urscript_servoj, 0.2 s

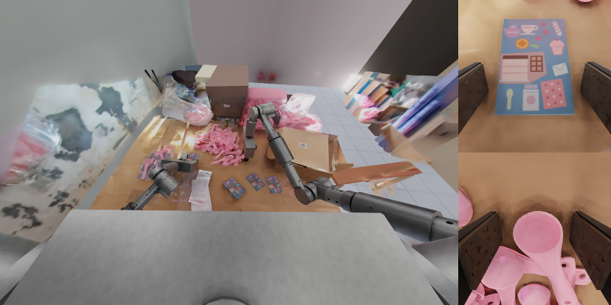R joints 142 -117 -78 -68 -3 110 110, 534 -101 18, 0 0 -100, -100 -5 0, 54. L joints 93 115 -58 -110 28 69 -34, 486 220 17, 65 -9 -75, -14 -99 0, 73. Torso joints 316. Base. Head 0 52. Camera 83 0 637, 61 0 -79, 1 -100 1
servoj([2.4849, -2.0373, -1.3685, -1.1847, -0.0597, 1.9234, 1.9273]) # right
rq_move(80) # right
servoj([1.6284, 2.0127, -1.0050, -1.9216, 0.4878, 1.2045, -0.5942]) # left
rq_move(15) # left
set_torso([0.316])
set_base([0.000, 0.000, 0.0000])
set_head([-0.0003, 0.8995])

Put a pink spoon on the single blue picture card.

servoj([2.4824, -2.0378, -1.3691, -1.1828, -0.0597, 1.9193, 1.9273]) # right
rq_move(157) # right
servoj([1.6249, 2.0027, -1.0000, -1.9227, 0.4837, 1.2072, -0.6045]) # left
rq_move(13) # left
set_base([0.000, 0.000, 0.0001])
set_head([-0.0002, 0.8983])
